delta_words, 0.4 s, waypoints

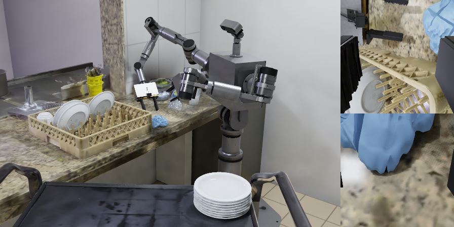R -118 775 2201, 29 76 -58, -90 0 -44, 71. L 7 641 2056, -52 56 65, 34 83 -44, 50. Camera 844, 0 34 94, 100 0 0

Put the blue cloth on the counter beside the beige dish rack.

R left 2 up 24 tipaway 0 open 1 L right 0 tipaway 0 open 1
